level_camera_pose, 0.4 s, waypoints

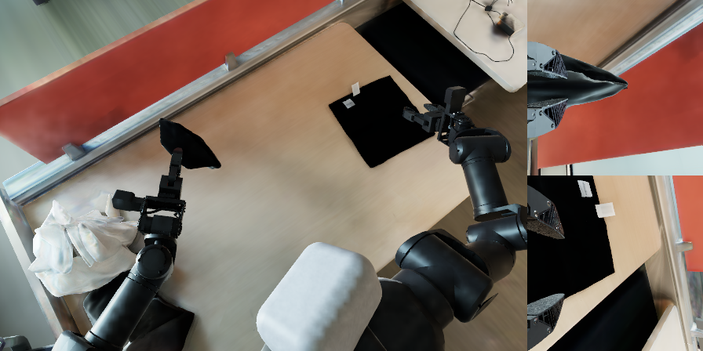R 553 1011 648, -14 61 78, 98 0 17, 71. L -250 863 391, -2 36 93, 25 -90 35, 24. Camera 1130, 0 94 35, 100 0 0
R638753412486561578598500517071 L437716348498536593525410535024

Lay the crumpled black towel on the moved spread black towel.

R638753412486561578599500517072 L450711353500541591526412540000
